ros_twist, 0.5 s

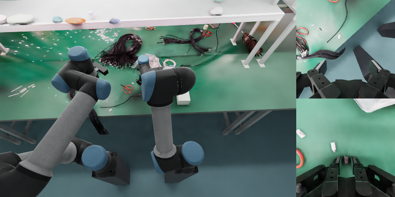R 590 -16 22, 0 0 -100, 11 -99 0, 22. L 330 243 320, 1 -2 -100, -67 -74 1, 85. Camera -182 -23 1049, 53 -1 -85, -4 -100 -1

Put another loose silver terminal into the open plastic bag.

right_twist: {linear: {x: 0.000, y: 0.000, z: 0.000}, angular: {x: 0.00, y: 0.00, z: 0.00}}
right_gripper: {position: 0.000}
left_twist: {linear: {x: 0.000, y: 0.000, z: 0.000}, angular: {x: 0.00, y: 0.00, z: 0.00}}
left_gripper: {position: 0.085}
